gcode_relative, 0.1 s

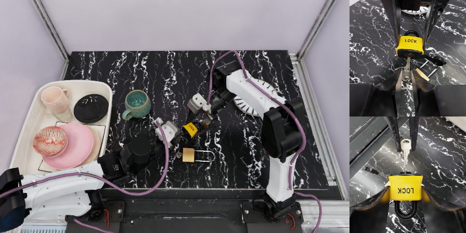R 245 -30 177, -51 73 -47, 78 61 11, 47. L 202 24 196, 69 -69 -24, -72 -69 -9, 18. Camera -176 11 962, 51 2 -86, 1 -100 -2

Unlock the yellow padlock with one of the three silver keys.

T1 G91 G1 X0.0 Y0.0 Z0.0 A0.0 B0.0 C0.0 S3.3
T2 G91 G1 X-0.1 Y-0.2 Z0.3 A0.0 B0.0 C0.0 S0.0
